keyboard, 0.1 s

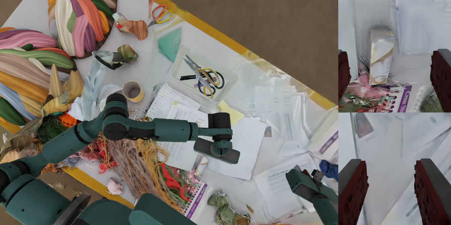R 484 743 -135, 23 87 43, 88 0 -48, 24. L 176 825 -82, 10 98 -18, 93 -16 -33, 40. Camera 972, 0 99 11, 100 0 0

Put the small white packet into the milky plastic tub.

R> x2 L> x2
